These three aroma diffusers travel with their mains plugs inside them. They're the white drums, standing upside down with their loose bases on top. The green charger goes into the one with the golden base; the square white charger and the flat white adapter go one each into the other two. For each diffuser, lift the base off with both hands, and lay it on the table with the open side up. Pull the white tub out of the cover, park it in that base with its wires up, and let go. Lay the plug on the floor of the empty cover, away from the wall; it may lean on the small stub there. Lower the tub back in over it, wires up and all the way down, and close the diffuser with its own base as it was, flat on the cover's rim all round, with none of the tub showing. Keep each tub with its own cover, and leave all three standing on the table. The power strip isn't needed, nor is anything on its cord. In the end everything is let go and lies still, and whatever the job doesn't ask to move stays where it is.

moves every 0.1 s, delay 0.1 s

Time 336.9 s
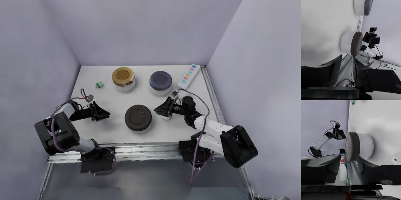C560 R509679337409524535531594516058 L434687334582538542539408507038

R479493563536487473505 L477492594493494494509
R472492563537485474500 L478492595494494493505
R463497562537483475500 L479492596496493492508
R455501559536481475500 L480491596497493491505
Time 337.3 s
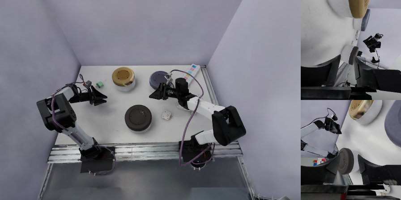C560 R501673361411529535545573552063 L425686362582539543536408515048

R449510559536480475500 L482490596499493490509
R448515560536480475500 L484488596501494489506
R456529561534482474506 L489487592503495489509
R464540561531484473506 L493487588504496489505
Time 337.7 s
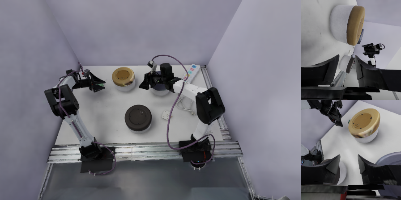C560 R483672382411534530542538582064 L416686392580535548530406518058

R481546552524488475505 L499488571504498489506
R493547544518491478500 L503488557504500490500
R502537525511494483500 L505489534503501492500
R505524514506496488500 L505489521503501493500
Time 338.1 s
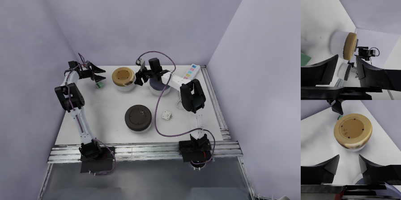C560 R474684400415544529536508593069 L414686414580529552524404516064

R505511503503497492500 L504490509502501495500
R503504500502498495500 L504491506503502496500
R502502499500499497500 L504493504503502497500
R502504498 L504494503504502498500
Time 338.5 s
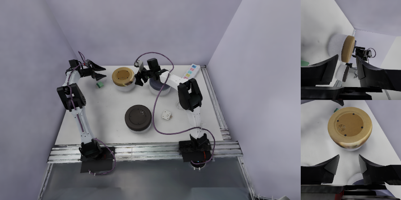C560 R474687402417548528533501595069 L414685417581526553520404517064

R502503498 L504495503503502498500
R502504498 L504496502503502498500
R502503498 L504497502503502498500
R501503499 L503498502502502499500
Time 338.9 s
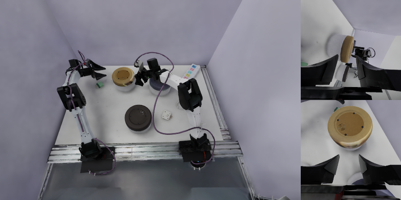C560 R474688402417549528532501595069 L414684418581525553519403515064

R501502499
hold
hold
L499499498
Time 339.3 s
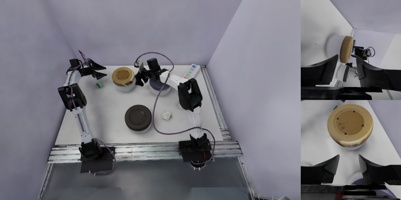C560 R475688401418550528533501595069 L415683418582523552519403513064

L499499498
hold
hold
hold
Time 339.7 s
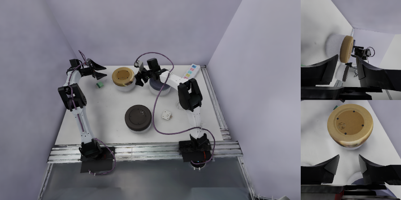C560 R475688401418550528533501595069 L415684418583523551518403514064

hold
hold
R497501501 L502499500501499499500
R494502503 L506500500502499498500
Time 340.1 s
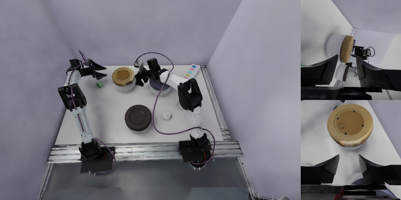C560 R475688401418550528533501595069 L415684418583523551519403514064

R486505507 L515501499503499496500
R480505511 L523493498506500494500
R481505510 L524480500509500495500
R482504503 L522469503512501497500
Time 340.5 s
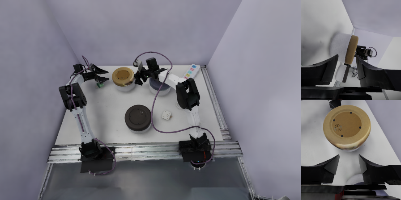C560 R472690405418549529533500594069 L419693416583522551513403520064

R487502497 L512466506512500499500
R491499496 L505469504510500499500
R495498496 L501476502507499500500
R496498497 L500480500505499500500
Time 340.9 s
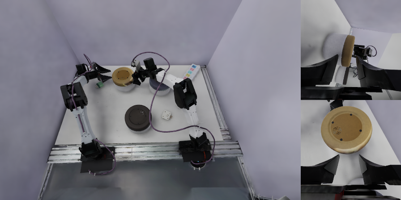C560 R469691406418549529533499594069 L423689417584517552512402513064

R497499496 L501482499504499500500
R497499496 L501482499504499500500
R496499497 L500483500504499500500
R497499497 L500487501503500500500
